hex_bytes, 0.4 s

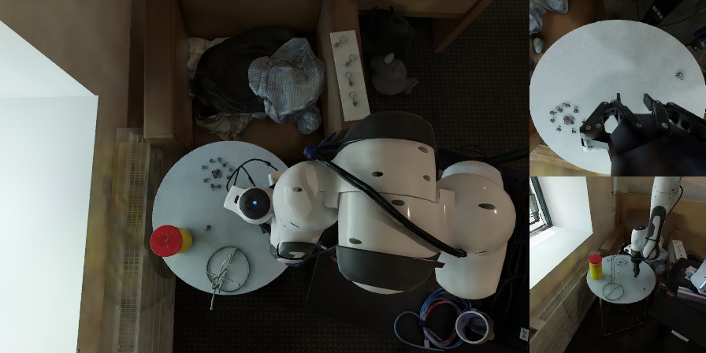R -15 1060 52, 2 100 0, 37 -1 -93, 56. Camera 1011, 0 99 15, 100 0 0

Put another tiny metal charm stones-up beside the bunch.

8D7AD47FB7F97F15035C2
